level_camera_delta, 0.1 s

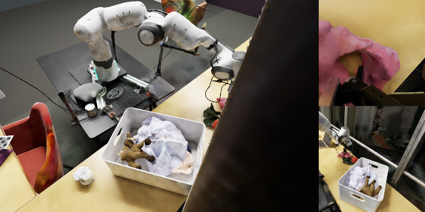R 485 774 722, 35 94 1, 93 -35 5, 87. Camera 827, 0 74 67, 100 0 0

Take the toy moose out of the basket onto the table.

R482425501501499504499
